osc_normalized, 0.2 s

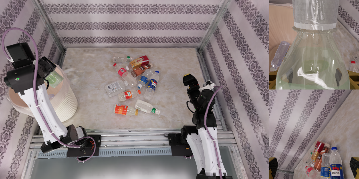R 258 -297 263, 98 6 -18, -12 -50 -85, 92. L 232 408 409, 64 32 -70, 66 -69 30, 54. Camera -181 25 950, 49 -3 -87, -3 -100 2

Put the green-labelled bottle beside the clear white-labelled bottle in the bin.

[0.000, 0.000, 0.000, 0.000, 0.000, 0.000, -1.00, -0.023, 0.178, -0.003, 0.146, 0.032, 0.058, 0.35]
